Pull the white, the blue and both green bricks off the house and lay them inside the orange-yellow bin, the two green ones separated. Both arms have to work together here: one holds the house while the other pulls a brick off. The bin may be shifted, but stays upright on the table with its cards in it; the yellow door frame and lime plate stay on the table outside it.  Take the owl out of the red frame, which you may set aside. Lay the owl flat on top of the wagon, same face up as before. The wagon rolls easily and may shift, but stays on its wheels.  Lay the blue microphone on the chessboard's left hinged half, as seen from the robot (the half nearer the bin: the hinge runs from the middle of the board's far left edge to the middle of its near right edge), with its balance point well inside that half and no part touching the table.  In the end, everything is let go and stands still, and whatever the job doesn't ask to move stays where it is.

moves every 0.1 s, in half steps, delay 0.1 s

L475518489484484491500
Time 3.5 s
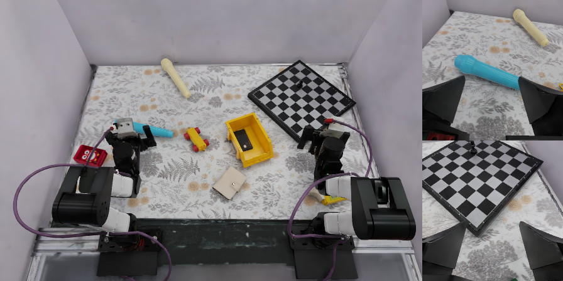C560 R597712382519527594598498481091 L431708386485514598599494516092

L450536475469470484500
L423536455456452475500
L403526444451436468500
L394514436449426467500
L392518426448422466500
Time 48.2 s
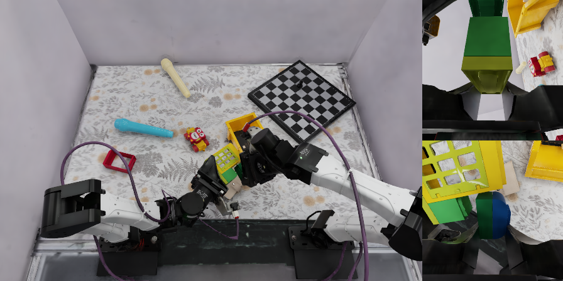C560 R530698336455583532583527548038 L505690345550512586473596502032

R577532527458568475490 L493500502
R563530541449584470490 L493500502
R547518562448594469490 L493500502
R533508581455596469490 L494498500
R530506589458598466490 L496498502
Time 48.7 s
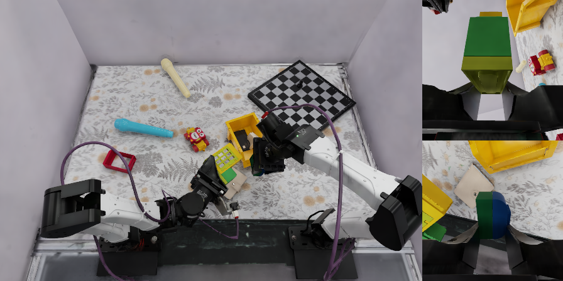C560 R540703346477594525597523504038 L504691345549512586472596502032

R529506580460600463490
R530504573460604458490
R529500562461602456490
R527496555464598456490
R517500538472572465490
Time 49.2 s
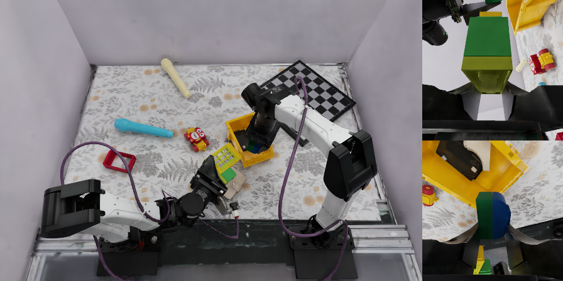C560 R538703366501599511585505447038 L504691345549512586472596502032

R509504521478548473490
R517506496483528480490
R523504488486516483490
R531504485487510484490
R530502486490506484490
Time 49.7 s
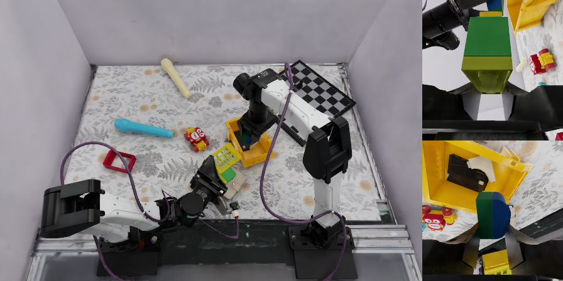C560 R535703372509600502569496428038 L504690345549512586472596502032

R528504489492504485490
R528506489492504485490
R525506490492504488490
R518504492492502491490
R511500493497500495490
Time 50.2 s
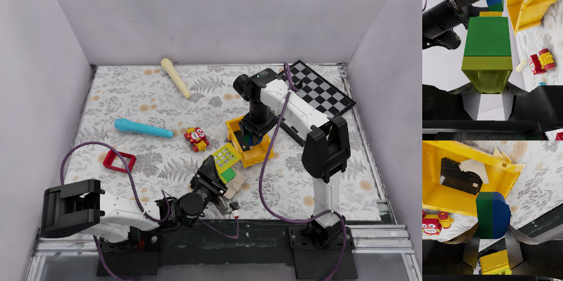C560 R537703370513599499568490427038 L504690345549512586472596502031

R507498498
R504498498
hold
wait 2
R494508498510512498490
R488518495521522494490
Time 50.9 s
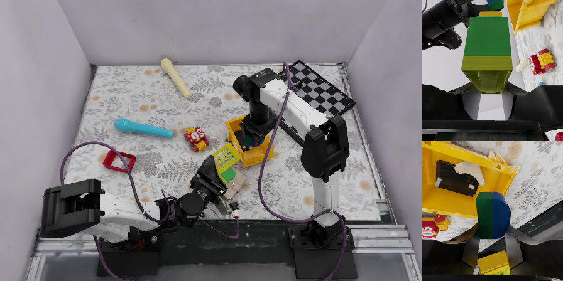C560 R538703370516599498567488427038 L504690345549512586472596502031

R491536492529536491490
R490540494538542490490
R487556497532538490490 L501510493482498482490
R489574501528532489490 L503520487463498463490
R494578510515520495490 L500532487443492446490
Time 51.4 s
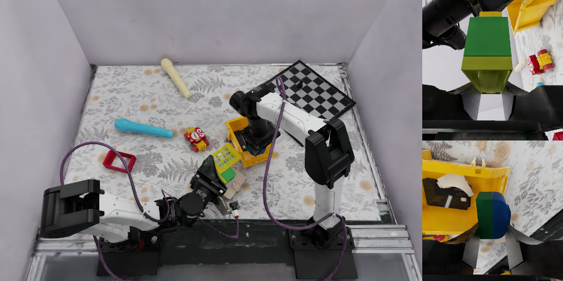C560 R540712365526597503551489415038 L503691345548513586476597499031

R497576513508510499490 L503538487431488436490
R489560525506504502490 L511540484425488431490
R484554531506502502490 L514542480424490429490
R487554528 L512550476422490431490
R489554525500504500490 L508554478421490432490
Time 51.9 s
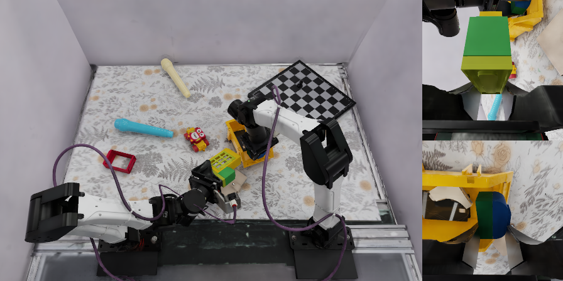C560 R540719365528596505546491412038 L503696343551526582515591462031

R489554525 L508552478424490435490
R489552525 L508548478427490435490
R489552525503504503514 L515528486445492448490
R489552525503504503510 L515516495460494461490
R489552525503504503510 L513510498476498479490
